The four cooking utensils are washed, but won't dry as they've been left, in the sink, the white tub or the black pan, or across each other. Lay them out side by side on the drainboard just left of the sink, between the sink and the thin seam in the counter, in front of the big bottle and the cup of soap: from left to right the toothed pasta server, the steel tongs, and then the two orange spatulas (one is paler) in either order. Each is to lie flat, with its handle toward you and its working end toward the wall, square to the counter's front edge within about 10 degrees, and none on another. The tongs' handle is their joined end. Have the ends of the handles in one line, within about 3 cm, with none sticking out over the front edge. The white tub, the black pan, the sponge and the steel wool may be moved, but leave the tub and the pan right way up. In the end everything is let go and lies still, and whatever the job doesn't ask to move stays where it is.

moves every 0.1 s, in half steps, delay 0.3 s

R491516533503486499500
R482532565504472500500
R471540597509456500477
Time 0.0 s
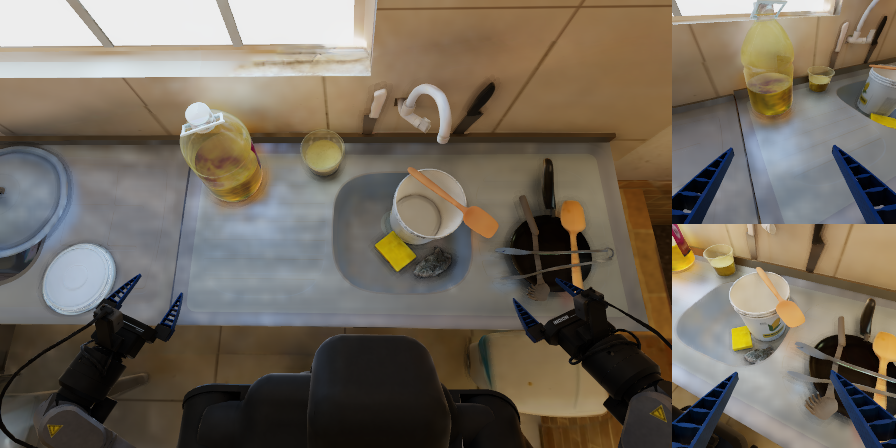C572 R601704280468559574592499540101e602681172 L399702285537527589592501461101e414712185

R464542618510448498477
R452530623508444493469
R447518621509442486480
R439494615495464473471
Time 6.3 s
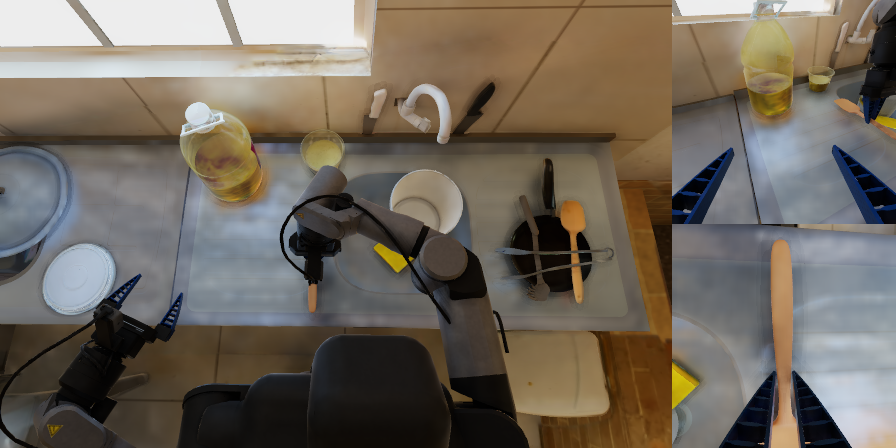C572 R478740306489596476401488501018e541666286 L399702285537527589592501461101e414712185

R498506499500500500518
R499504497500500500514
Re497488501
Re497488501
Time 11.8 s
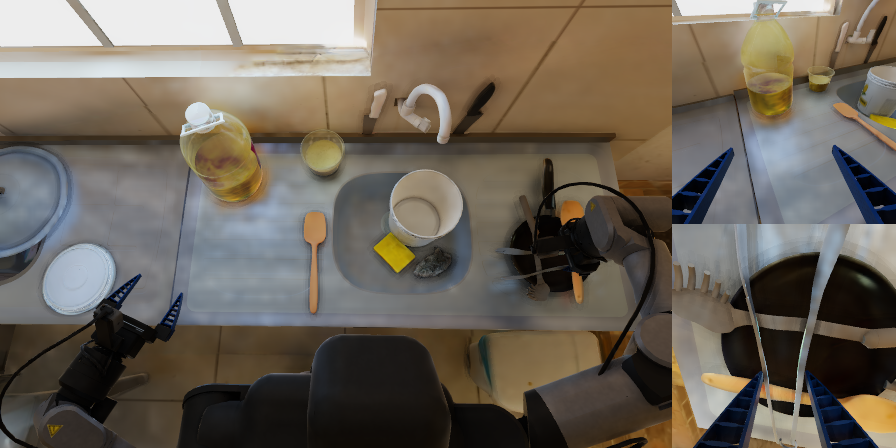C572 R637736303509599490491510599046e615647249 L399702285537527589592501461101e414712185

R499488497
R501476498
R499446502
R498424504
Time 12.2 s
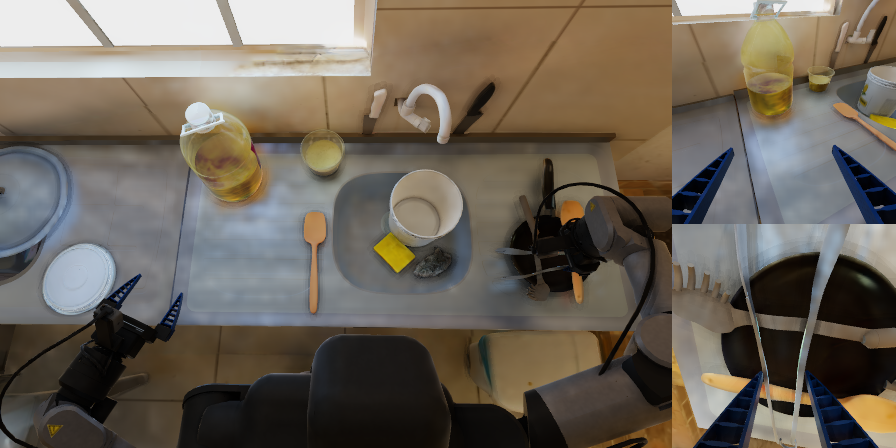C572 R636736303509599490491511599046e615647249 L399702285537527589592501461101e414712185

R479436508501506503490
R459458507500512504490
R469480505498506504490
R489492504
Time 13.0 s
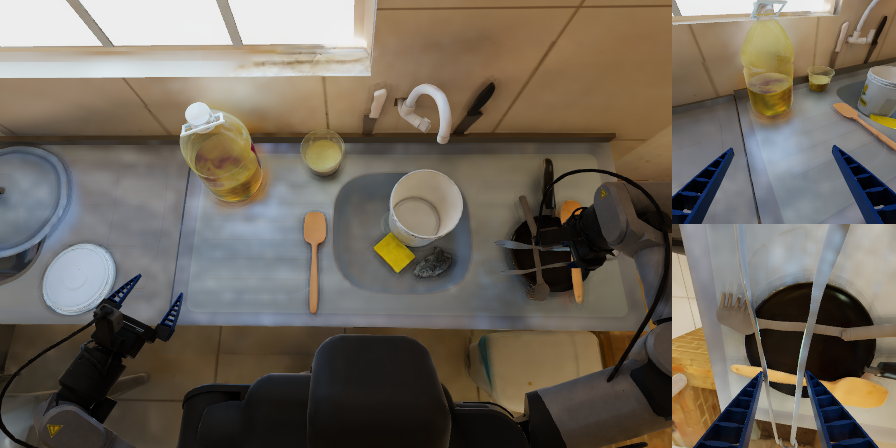C572 R631723302507599487496513599046e615643248 L399702285537527589592501461101e414712185

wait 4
R462496500499506502490
R424494501497510505490
R387490504495512506490
R370490502493516505490
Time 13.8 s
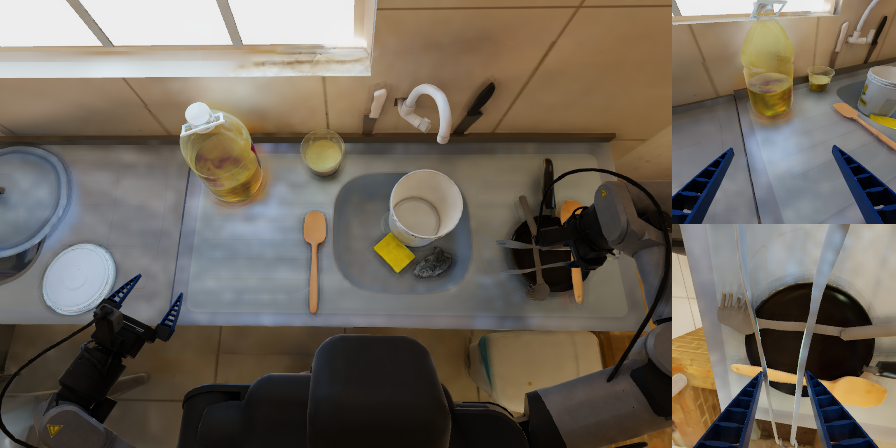C572 R630722302506599487497513599046e614643248 L399702285537527589592501461101e414712185

R361490503494514508490
R364490502494516508490
R364492502492518507490
R361494503492516507490
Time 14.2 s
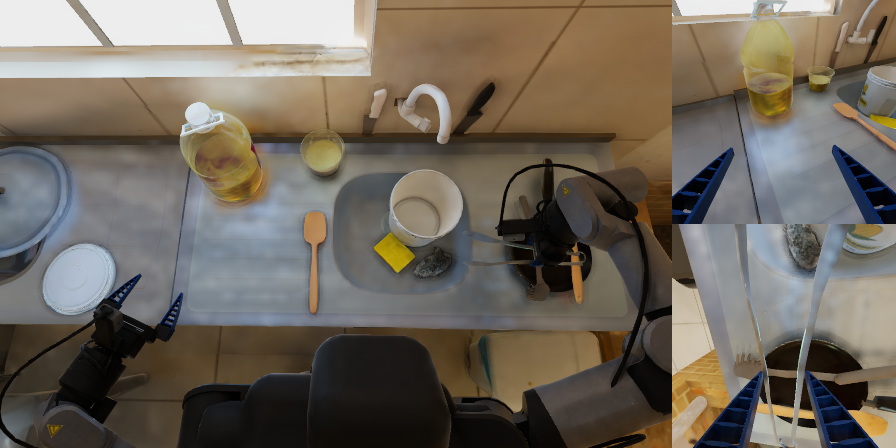C572 R606721303500599483509517598046e612641251 L399702285537527589592501461101e414712185

R361496503495518506490
R361496503493518505490
R364498502492518507490
R363502503492520507490
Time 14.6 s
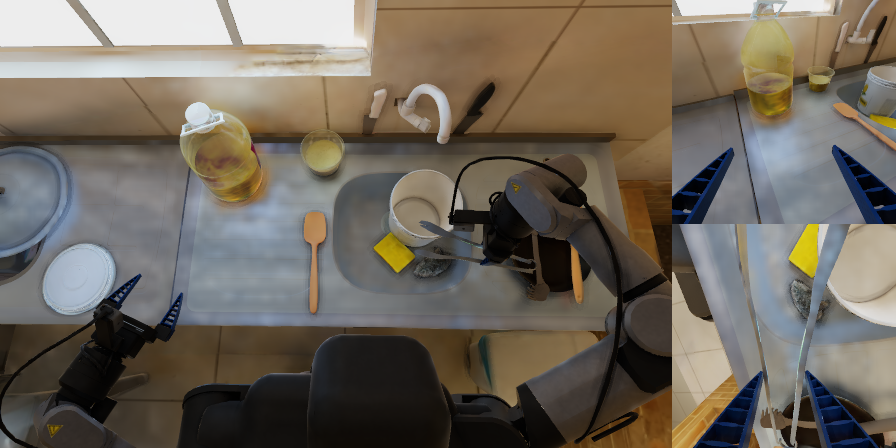C572 R577719303491597478523523594046e606640260 L399702285537527589592501461101e414712185

R362504501490522506490
R361506503490522506490
R363508503490524506490
R362510501490526506490
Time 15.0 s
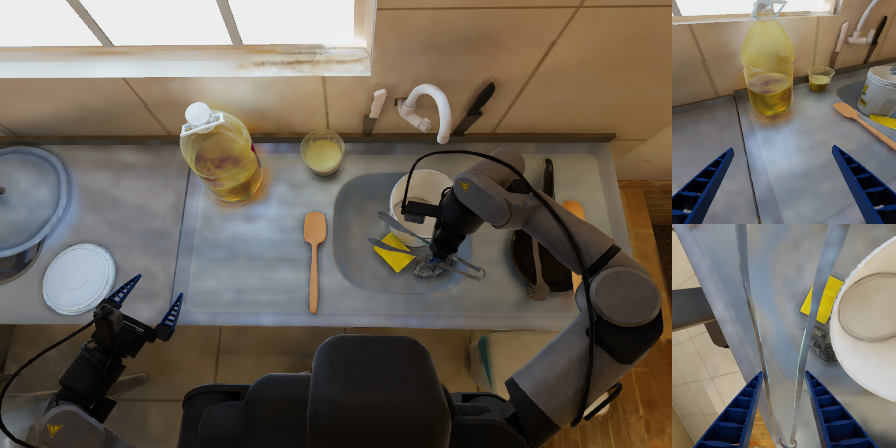C572 R548719303483595474537531587046e596640270 L399702285537527589592501461101e414712185

R362510501490526506490
R362510501493528505490
R362510501493532505490
R363510499493534505490
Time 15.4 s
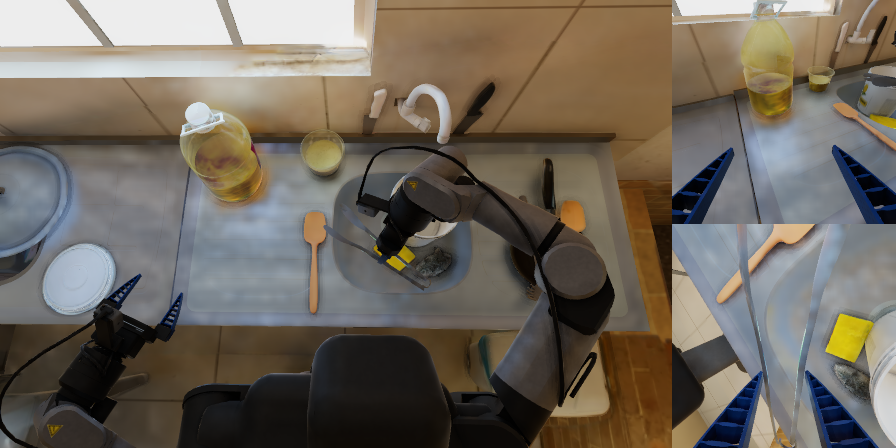C572 R519721303473592471552539576046e581642279 L399702285537527589592501461101e414712185

R362512501496538505490
R362514501496540505490
R365514500496542503490e424518510
R365516500497546501490e420516504
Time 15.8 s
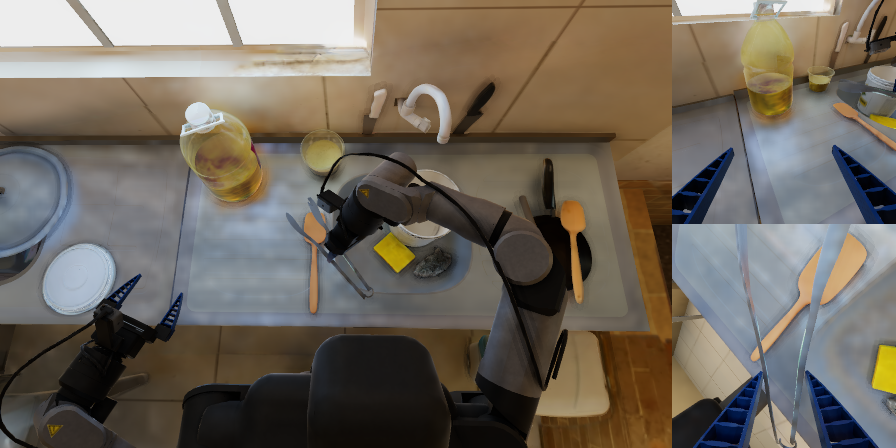C572 R490723304462589475568545557046e566644284 L399702285537527589592501461101e414712185

R360518495496546503490
R366522498499546502490
R395542501500538500490
R425558500500526500490
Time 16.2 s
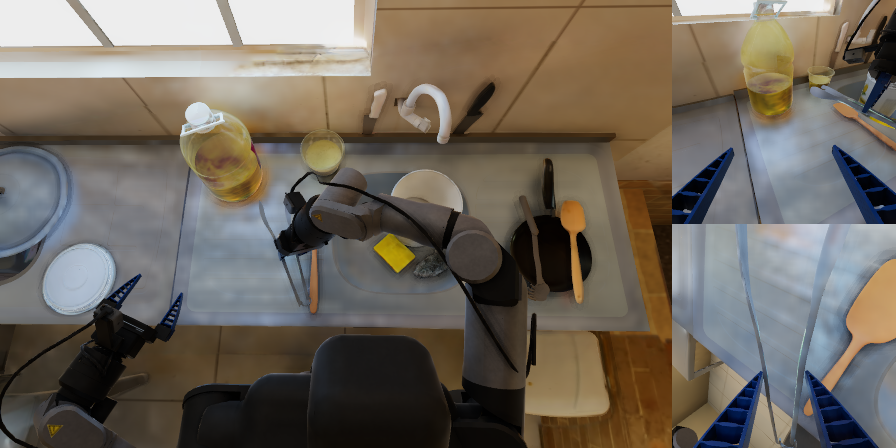C572 R461726304454588486583548529046e549647286 L399702285537527589592501461101e414712185

R465558503500512500490
R493550501
R503536504
R502526501
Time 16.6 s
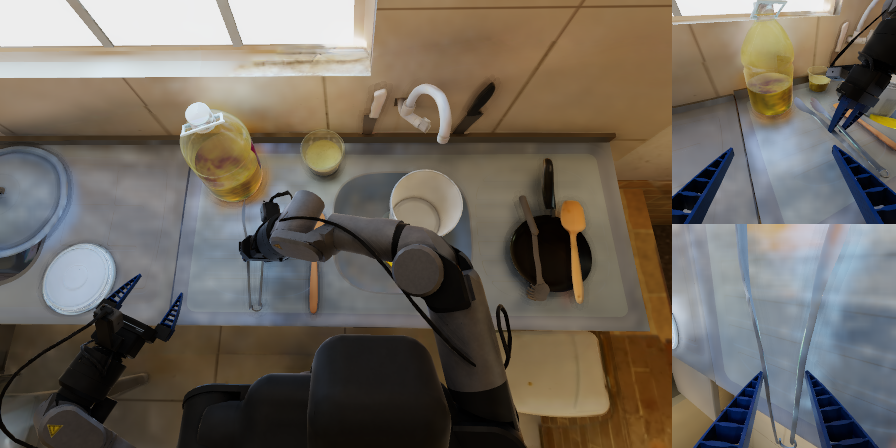C572 R442733304451587497587549507046e533649283 L399702285537527589592501461101e414712185

R499514502502500501517
R501508503500500500517
R500504500500500500514
R501504498e495492497
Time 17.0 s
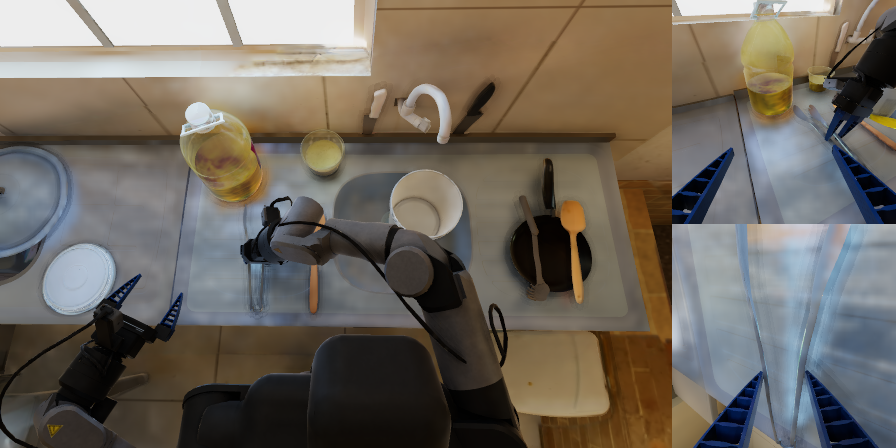C572 R441740304451587498587549507047e531653283 L399702285537527589592501461101e414712185

R501504498e496492498
R504502502
hold
hold
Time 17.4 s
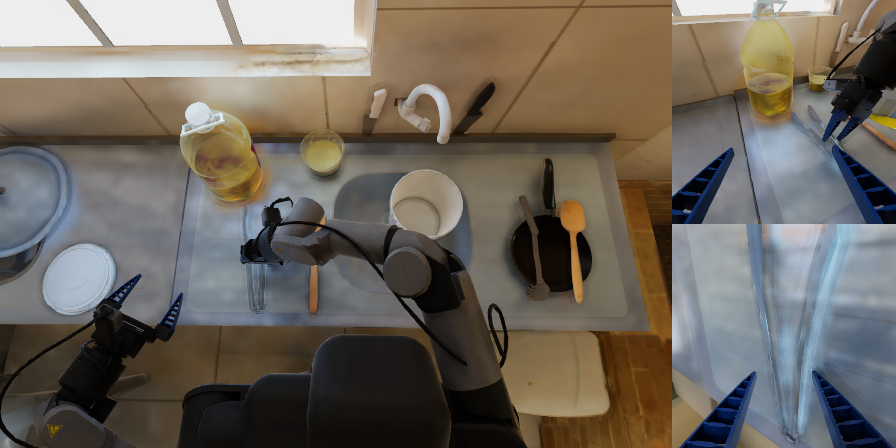C572 R441741304451587498587549507062e530653283 L399702285537527589592501461101e414712185

hold
hold
hold
hold
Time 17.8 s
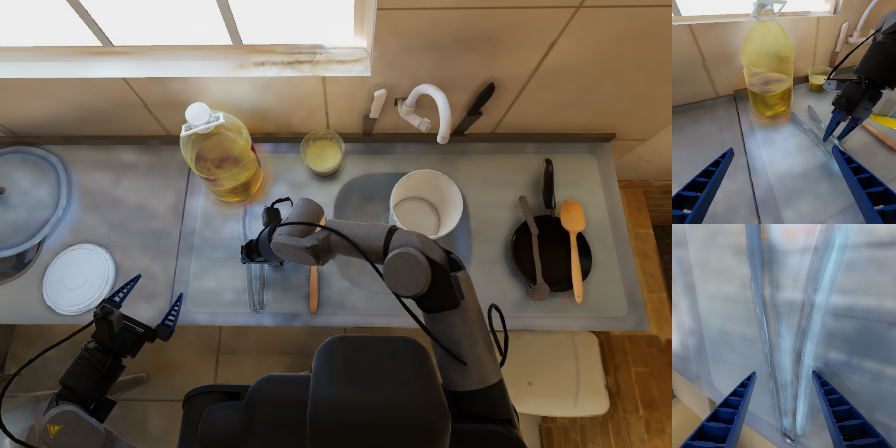C572 R441741304451587498587549507062e530653283 L399702285537527589592501461101e414712185

R511480501
R521462501
R557444510501500494500
R591434508499498488500
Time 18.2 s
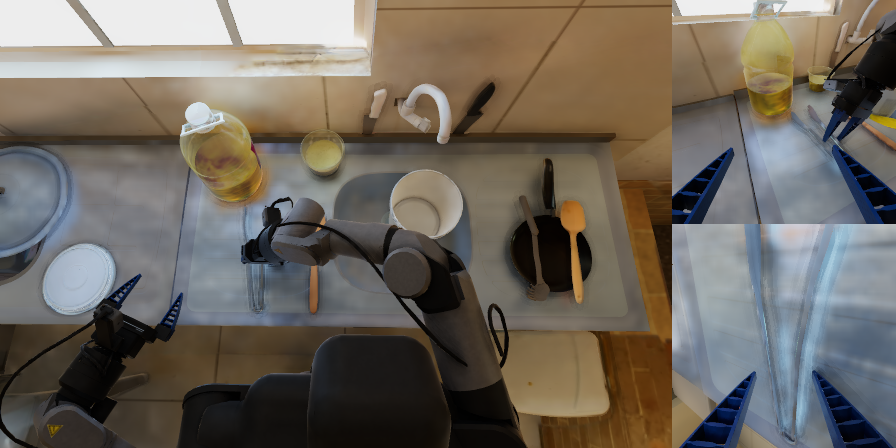C572 R442741304451587498587549507062e531652283 L399702285537527589592501461101e414712185

R618442517500498482500
R632458516501498479500
R641470516500496476500
R643472517499496473500e578480495
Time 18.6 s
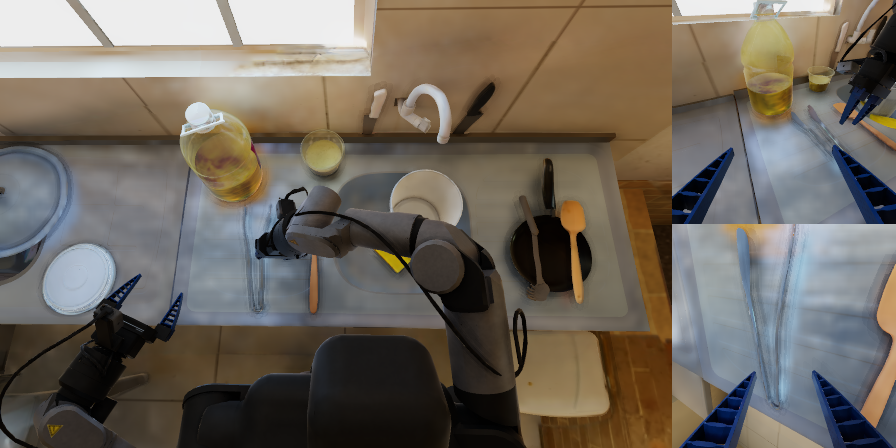C572 R456730305456590497590544507062e541642283 L399702285537527589592501461101e414712185

R642476519499498475500e578492495
R639478515500498478500
R641482516500498476494
R643480517499498473494e566502487
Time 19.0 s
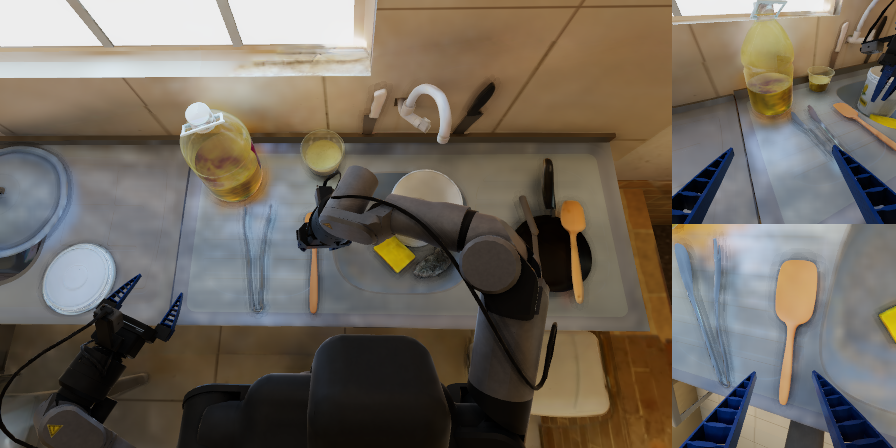C572 R486723309474597496596526510062e557634282 L399702285537527589592501461101e414712185

R643482517499498473492e565510489
R637488514500498478495
R642490514500498476493
R645488516499500475495
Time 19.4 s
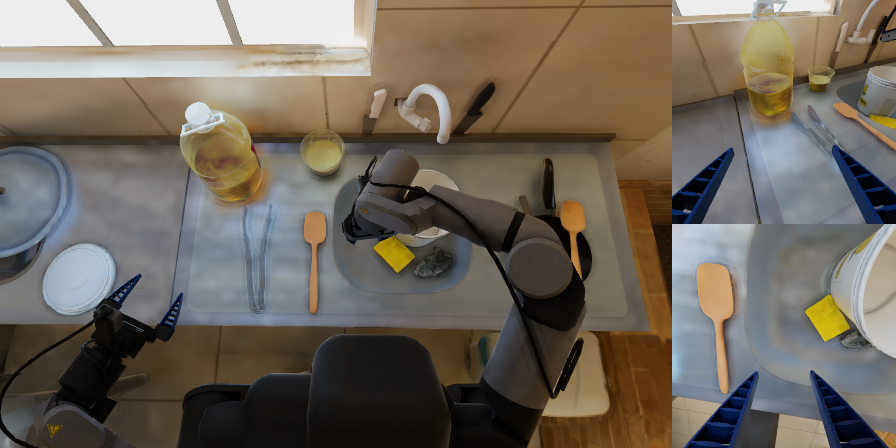C572 R516719312493600496599507513056e570632279 L399702285537527589592501461101e414712185

R643488515499500475493
R644490518501500474495e549514481
R645492516501500474493e549518481
R642498513500500476495
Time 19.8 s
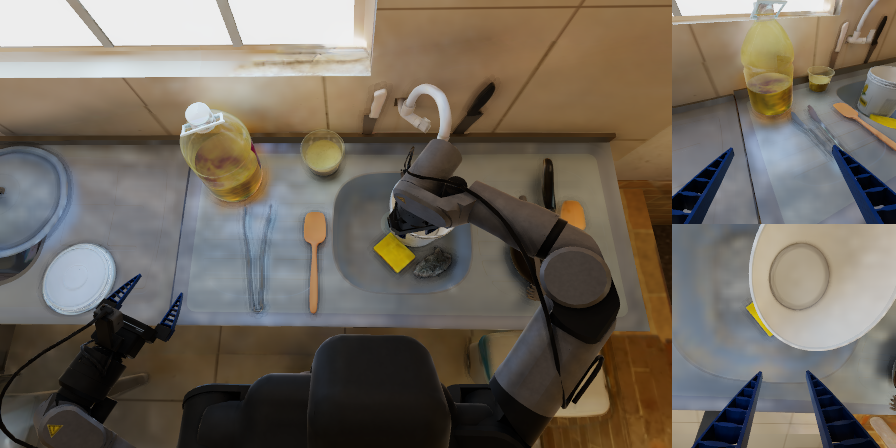C572 R545717315511599495598490515047e581632275 L399702285537527589592501461101e414712185

R644500513500502476495
R644500513499502475500
R647508512501502474500
R645514512501502474500
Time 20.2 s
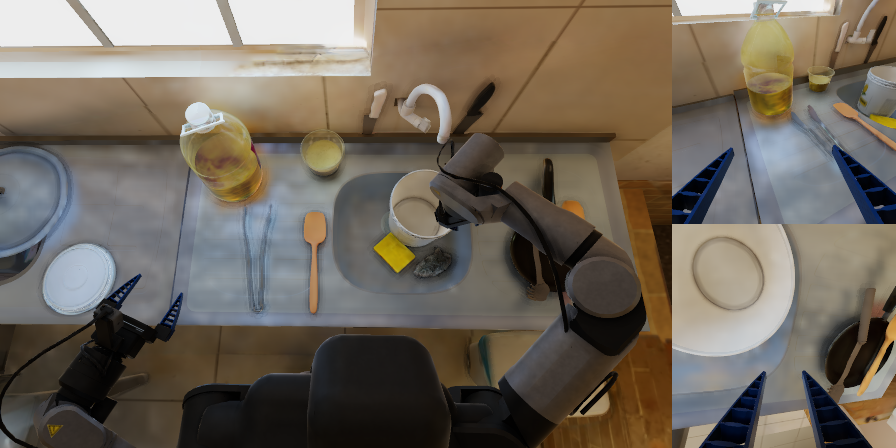C572 R576715319530595497594471516039e590634271 L399702285537527589592501461101e414712185

R616528507500500482500
R589538505499502488500e527540495
R547526500e519532498
R512514493
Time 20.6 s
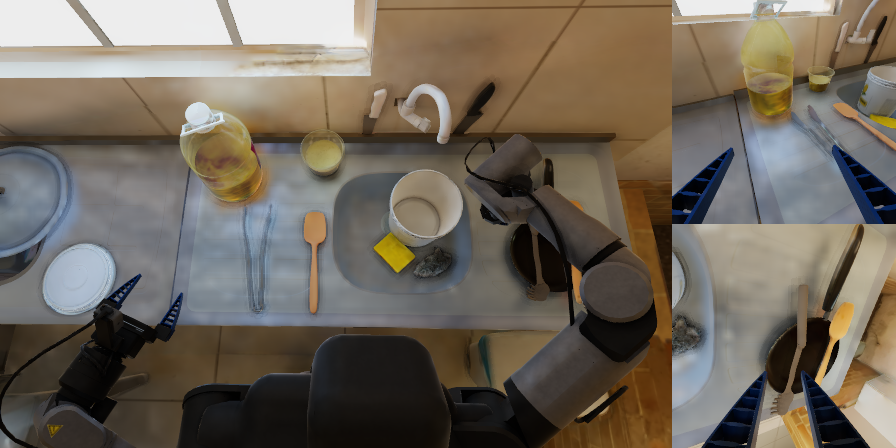C572 R605717323546589498588455516037e595636269 L399702285537527589592501461101e414712185

R500502500
hold
hold
hold
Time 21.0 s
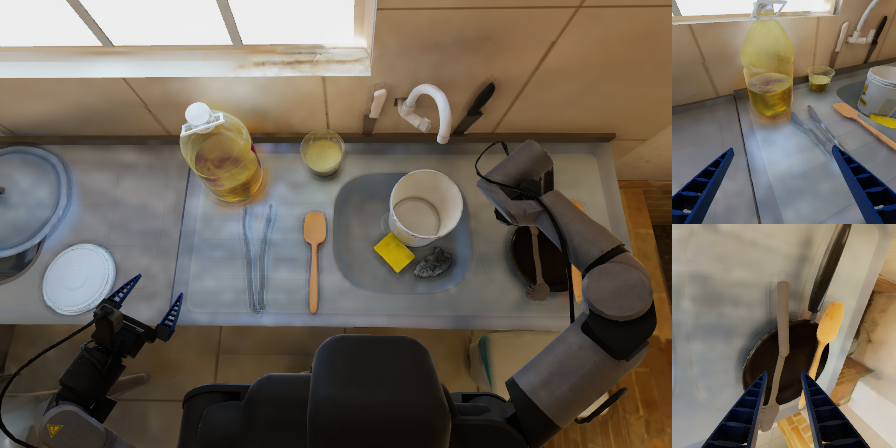C572 R613721323549587498586452516037e598641268 L399702285537527589592501461101e414712185

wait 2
R513526500503498499500
R529552500
R536564495
R537562498
R528548498e511538501
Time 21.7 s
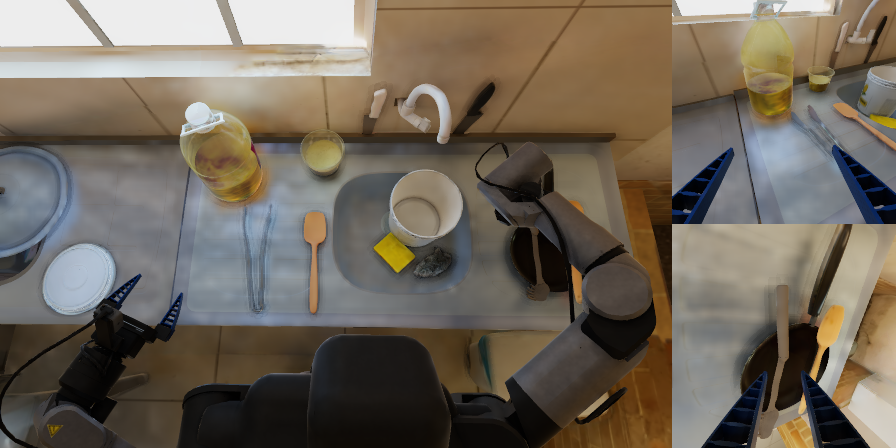C572 R615724324550587499586451516037e599642268 L399702285537527589592501461101e414712185

R521534499e512534499
R510522498
R507514499
R502508501500500500463
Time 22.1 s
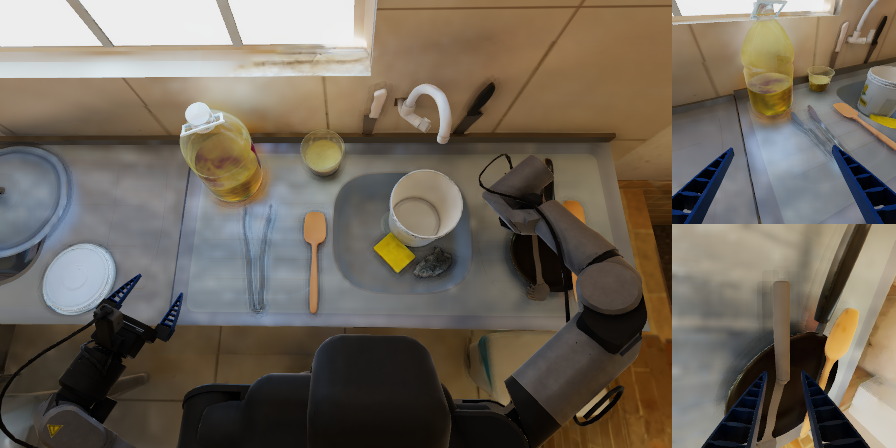C572 R621735324550586499585451516037e600648268 L399702285537527589592501461101e414712185

R502504501500500500463
R502502501500500500478
R502504501500500500485
R500502500500500500485
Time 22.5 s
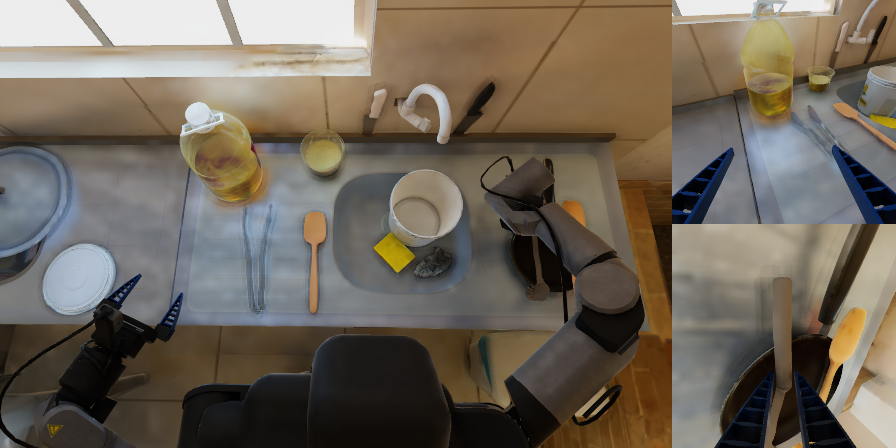C572 R623737324550587498586451516019e601651268 L399702285537527589592501461101e414712185

R500500500500500500485
R500478500
R500458500
R472424502502486501490
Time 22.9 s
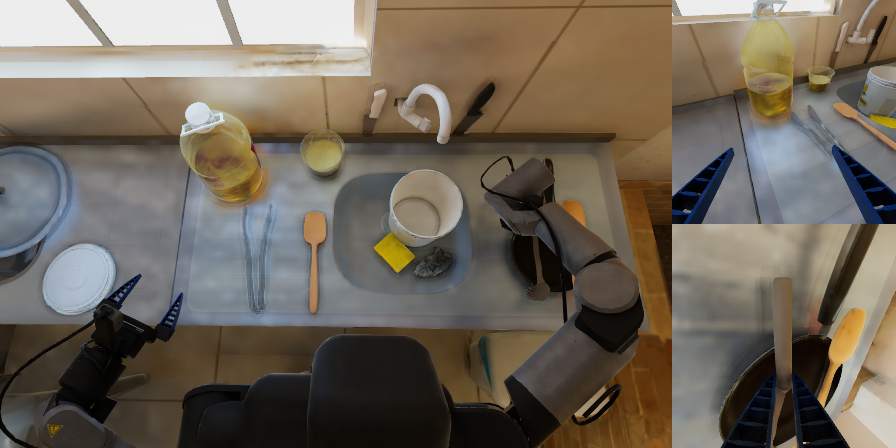C572 R623737324550587498586451516015e601650268 L399702285537527589592501461101e414712185

R442404501500474500490
R399418503501454498490
R368444499501440498490
R376464494499444497490
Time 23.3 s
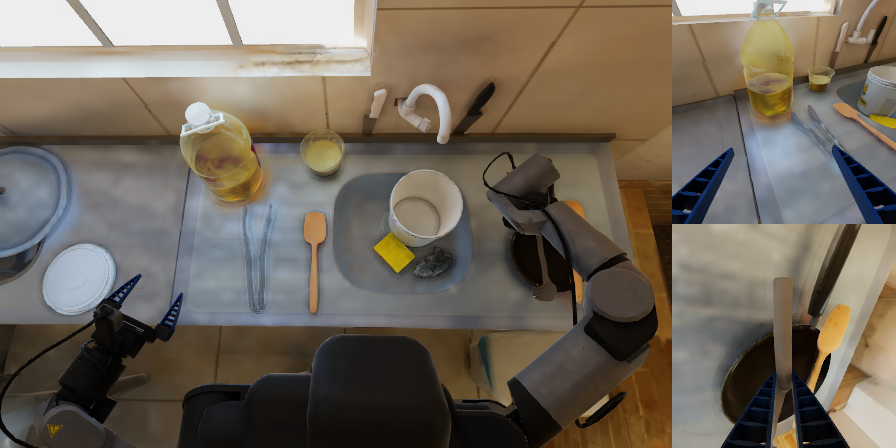C572 R621730323550586499585451519015e602647267 L399702285537527589592501461101e414712185

R402472497502454496490
R447486499501474498490
R482494500500492500490
hold
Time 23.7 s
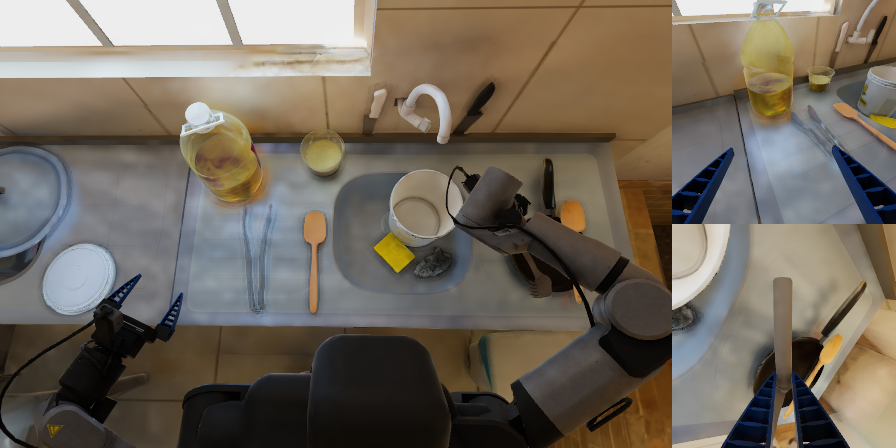C572 R598717322549586516572450549015e602639264 L399702285537527589592501461101e414712185

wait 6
R461496499502484501490
R422494496504466500490
R381490494508446502490
R362488492510438502490
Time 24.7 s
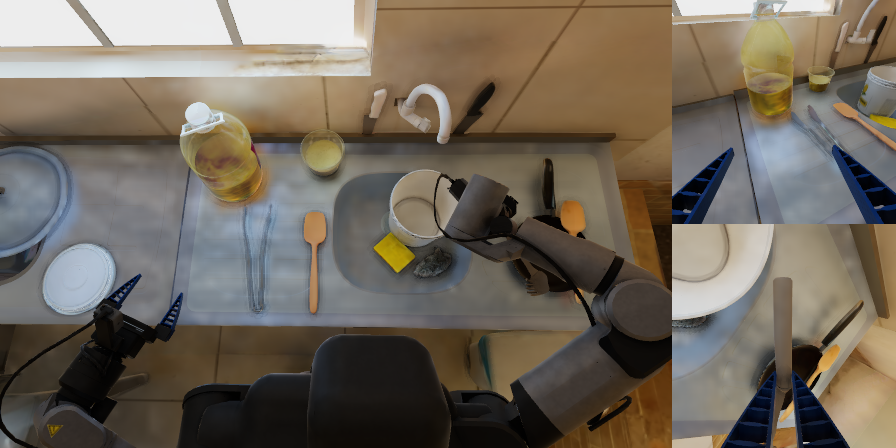C572 R590715322547585523564449557015e601637264 L399702285537527589592501461101e414712185

R354488490510434502490
R353488488509432504490e472480513
R353488488508430506490e477484511
R358486487508428506490
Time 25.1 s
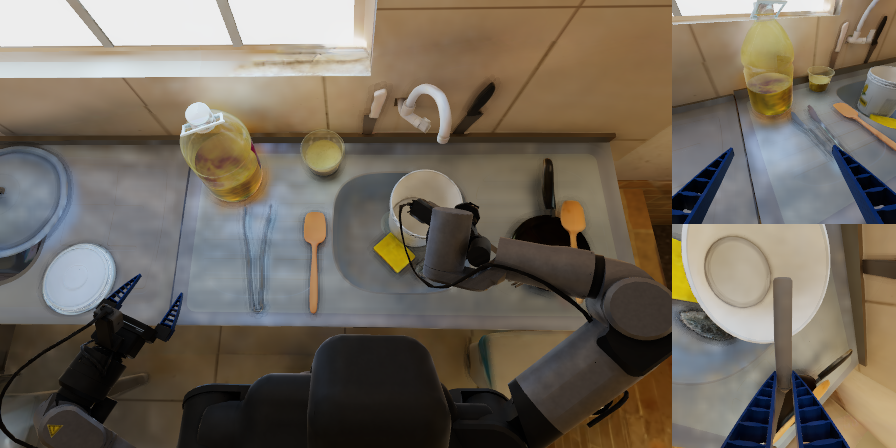C572 R567713320534584543540446574015e598635266 L399702285537527589592501461101e414712185

R357486485507426508490
R357486485506426510490
R357486483505422513490e506528510
R358488481502420514490e510540511
